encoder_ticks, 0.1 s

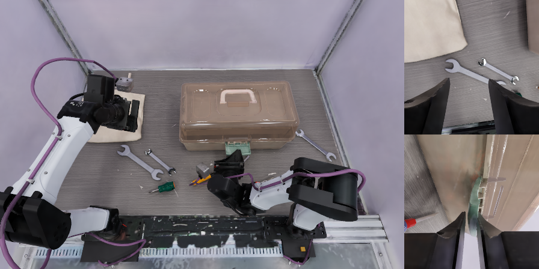R joints 70 93 22 34 65 -56, 242 -121 95, 97 2 -26, 26 0 97, 17. L joints -9 75 69 -48 -1 3, 314 258 198, 57 -9 -82, -21 -98 -3, 61. Camera -112 -5 864, 49 1 -87, -1 -100 -1
2847,3108,2303,2435,2790,1411,17,1942,2906,2831,1502,2040,2086,61

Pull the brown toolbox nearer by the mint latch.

2857,3093,2299,2401,2800,1432,0,1942,2906,2831,1502,2040,2086,61
